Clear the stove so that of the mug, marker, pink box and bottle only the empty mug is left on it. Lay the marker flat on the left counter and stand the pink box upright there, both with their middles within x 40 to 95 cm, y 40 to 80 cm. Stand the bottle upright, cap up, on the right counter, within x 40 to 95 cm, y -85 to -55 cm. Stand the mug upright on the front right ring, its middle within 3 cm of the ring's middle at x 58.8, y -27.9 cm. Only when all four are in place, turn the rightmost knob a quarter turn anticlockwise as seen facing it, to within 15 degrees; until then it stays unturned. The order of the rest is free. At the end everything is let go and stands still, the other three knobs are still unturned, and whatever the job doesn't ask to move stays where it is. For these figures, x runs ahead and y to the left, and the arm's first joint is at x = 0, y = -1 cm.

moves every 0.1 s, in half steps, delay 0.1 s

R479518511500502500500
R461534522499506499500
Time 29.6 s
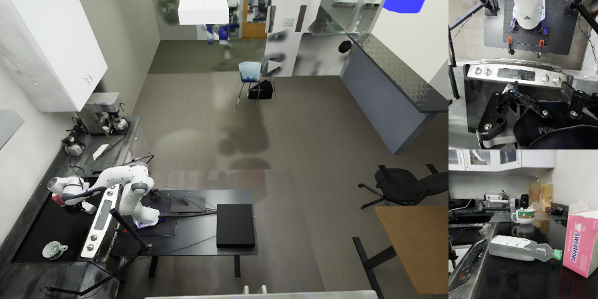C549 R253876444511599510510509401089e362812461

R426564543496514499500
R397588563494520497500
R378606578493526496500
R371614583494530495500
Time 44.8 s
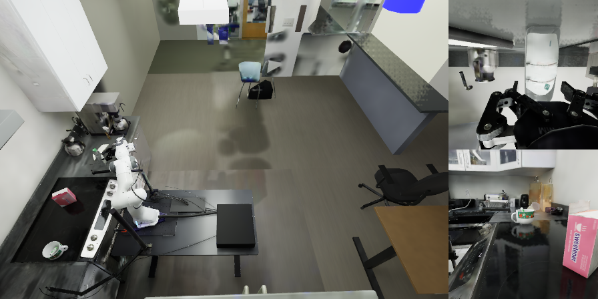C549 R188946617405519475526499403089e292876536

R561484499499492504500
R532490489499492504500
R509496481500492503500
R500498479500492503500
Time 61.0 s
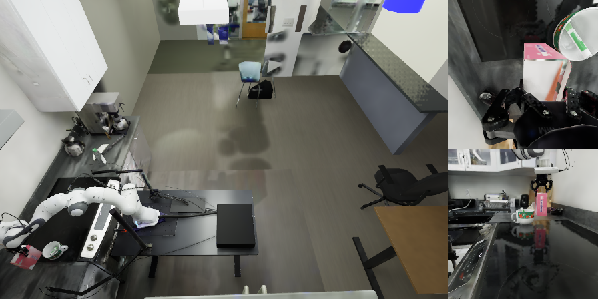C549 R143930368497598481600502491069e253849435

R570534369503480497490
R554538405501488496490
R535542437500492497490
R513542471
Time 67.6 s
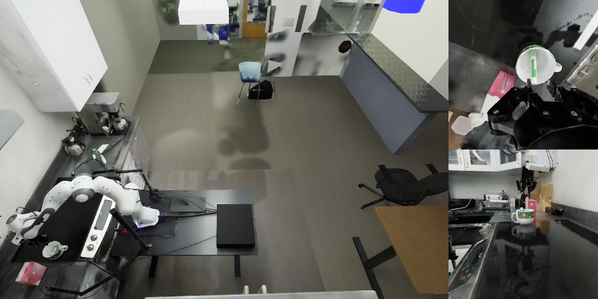C549 R171929388507599486591500542041e268824449

hold
R506528497
R510558492
R512600487
R512632484
R512630487
R508614491
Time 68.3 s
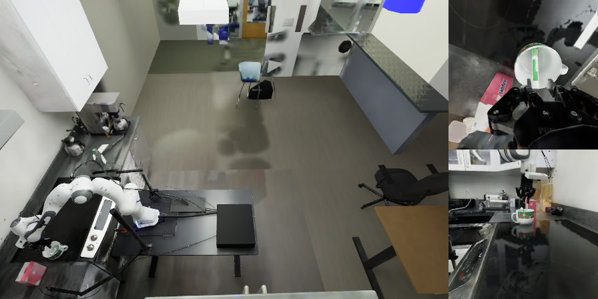C549 R173942386508599485591499542041e264827447

R504580496
R501554499
R500532503
R499520504
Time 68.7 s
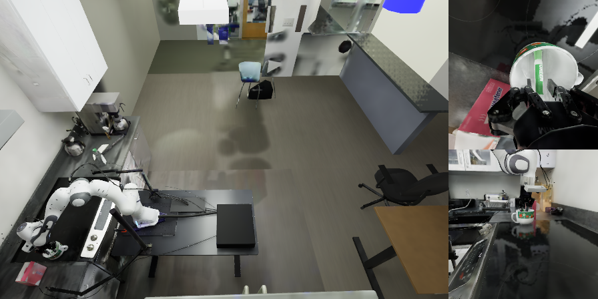C549 R174955384509598485590498543041e259833446

R499512504
R499506504
R500504506
R499502507
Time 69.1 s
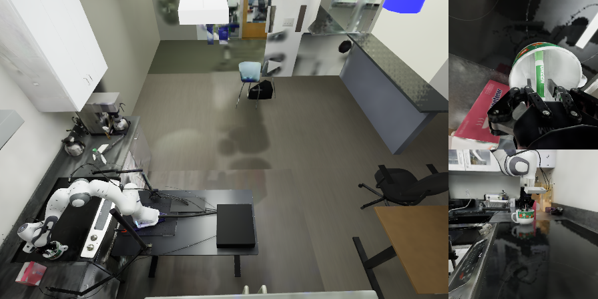C549 R174957384509598485590499543041e259834445

R499502507
R499502507
R500502506
R504502504
R506502503
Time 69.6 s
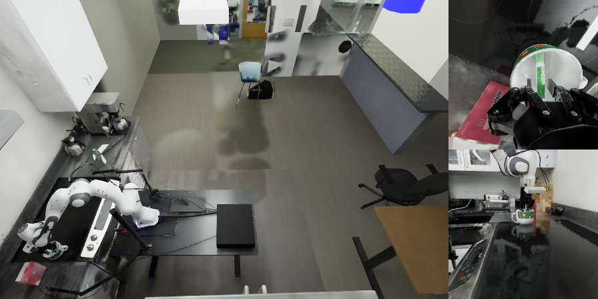C549 R173957384507599486590500543041e259834445

R504500501
R504496501
R503494500
R503494500
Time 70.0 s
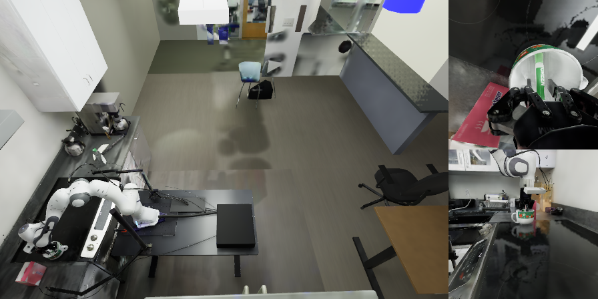C549 R174958384507599486591500542041e259834445

R503494500
R503494500
R503496500
R503496500
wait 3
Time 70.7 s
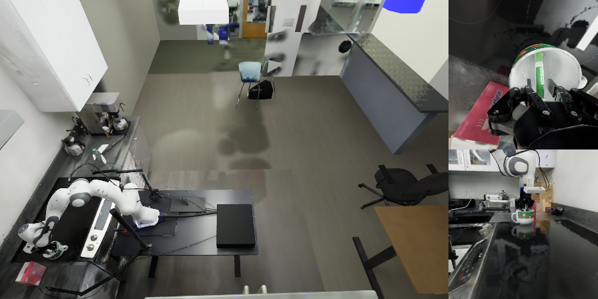C549 R174957384506599486591500542041e259834445

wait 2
R500500500499500499460
R500502500499500499460
R500502500499500499463
R500502500499500499473
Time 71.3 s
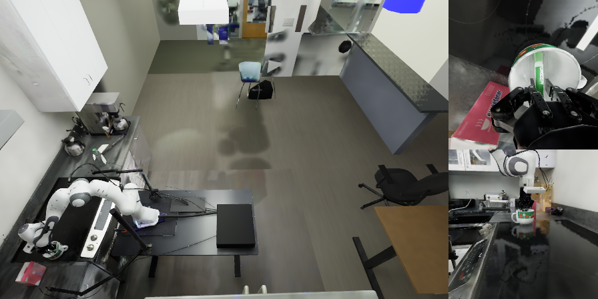C549 R174957384506599486591500542023e259833445

R500502500499500499482
R500502500499500499483
R500480500499500499483
R500460500499500499483
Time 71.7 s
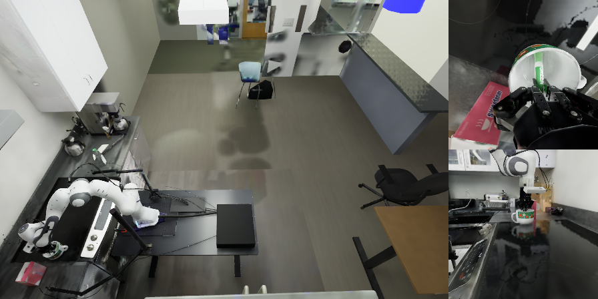C549 R174957384507599486591500542017e260833446

R500414500
R503374500
R506364500
R506372500
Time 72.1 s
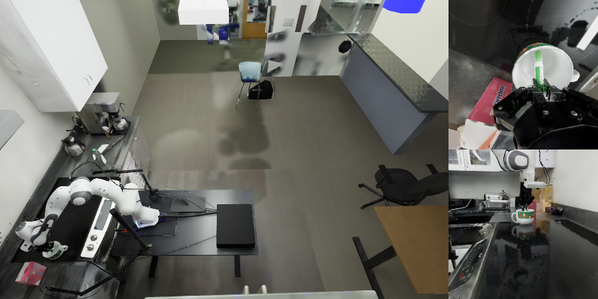C549 R173948384506599486591501542017e262830447

R508416500
R507458498
R506488497
R506502497
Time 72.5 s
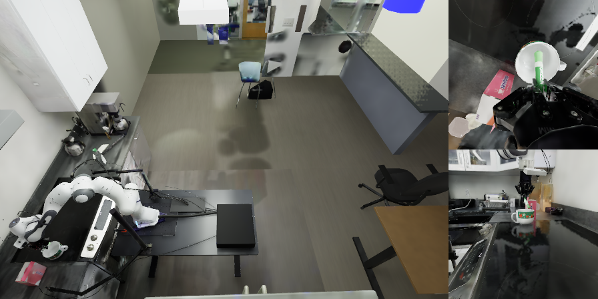C549 R173934385505599486591501542017e267824448

R504502496
R504502496
R501502496
R498500496
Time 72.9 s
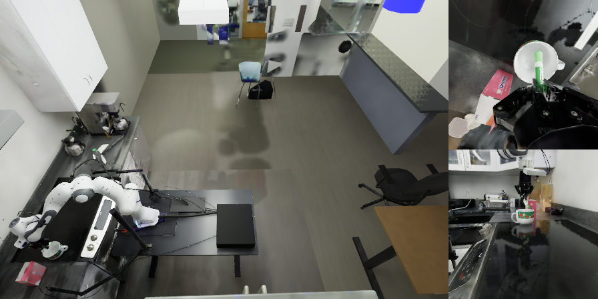C549 R174934385506599486591500542017e267824448

R496500496
R494500497
R494500497
R494500497
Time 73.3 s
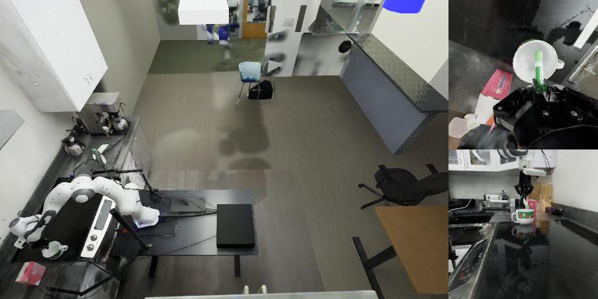C549 R174934385507599486591499541017e267824448

R496500499
hold
hold
hold
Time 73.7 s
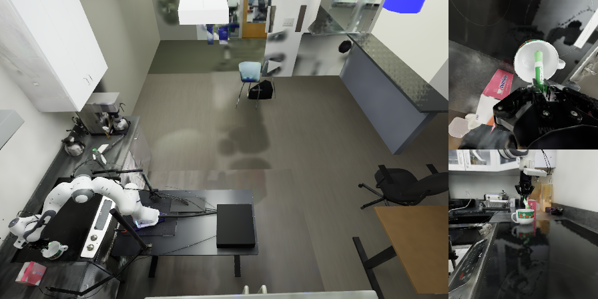C549 R174934384507599486591499541017e267825448

hold
R522492485501514496490
R541486470502530491490
R563480455506556484490
R578476447510576477490
